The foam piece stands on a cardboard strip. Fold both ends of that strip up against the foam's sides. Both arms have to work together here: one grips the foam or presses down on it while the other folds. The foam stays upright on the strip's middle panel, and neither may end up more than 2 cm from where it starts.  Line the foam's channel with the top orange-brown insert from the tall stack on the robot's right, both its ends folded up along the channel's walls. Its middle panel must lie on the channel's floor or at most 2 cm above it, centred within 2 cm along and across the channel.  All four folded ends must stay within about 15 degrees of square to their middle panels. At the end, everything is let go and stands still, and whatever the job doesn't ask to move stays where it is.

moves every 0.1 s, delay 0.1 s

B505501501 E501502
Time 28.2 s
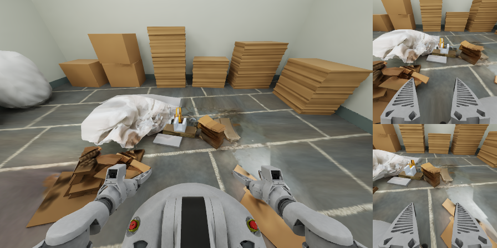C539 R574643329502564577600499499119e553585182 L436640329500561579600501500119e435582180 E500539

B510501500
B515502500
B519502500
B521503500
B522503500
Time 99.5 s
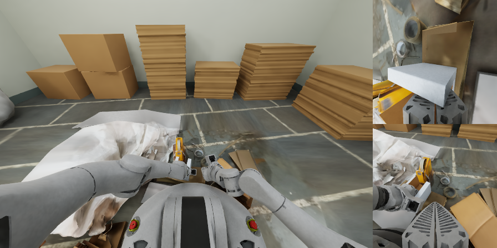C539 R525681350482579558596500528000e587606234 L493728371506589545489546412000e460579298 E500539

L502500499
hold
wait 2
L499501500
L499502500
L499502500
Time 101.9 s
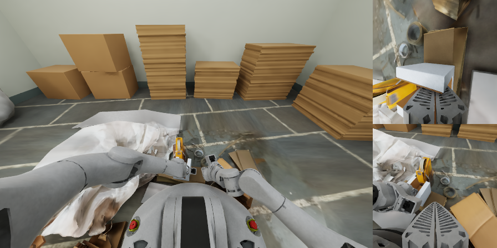C539 R525681350482579558596500528000e587606234 L493720368507589544488545411000e450574304 E500539

L496489502
L497486500
L497483499
L496483500
L496484500
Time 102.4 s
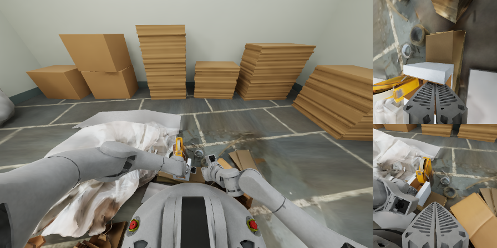C539 R525681350482579558596500528000e587606234 L493715367507589544488545411000e444570306 E500539

L496484500
L495484499
L495483499
L495483499
L496484499e486496500
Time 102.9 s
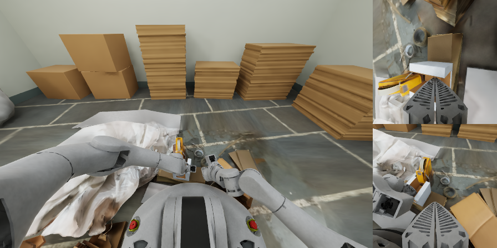C539 R525681350482579558596500528000e587606234 L492707365507589544488545411000e438566308 E500539

L492485499e484496499
L488490496
L486490496
L486488498
L489492499
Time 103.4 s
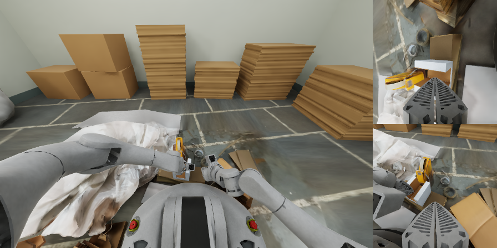C539 R525681350482579558596500528000e587606234 L489701364507589545489545412000e432564308 E500539

R499500501 L487496501501500501500
R499501501 L484497500
R498501501 L483496501
R498501502 L484495503502500500500
R498501503 L484495503
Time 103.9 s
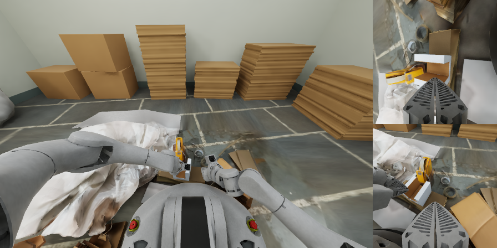C539 R524681350482579558596501528000e587606234 L482700363506589545488546412000e426561307 E500539

R499500503 L488497502
R498501503 L489497503
R496502504 L487498503502500500500
R496502505 L484498503
R495501505 L484498503
